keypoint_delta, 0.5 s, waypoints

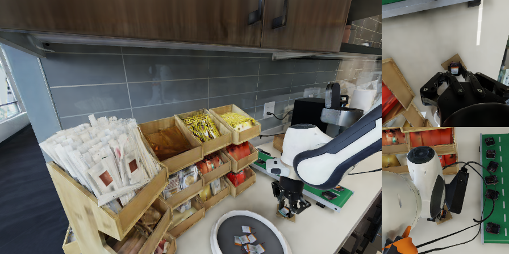R 346 509 457, 0 100 -1, 37 -1 -93, 36. Camera 528, -1 32 95, 100 4 0

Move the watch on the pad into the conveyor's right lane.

R518443509512499471486500536
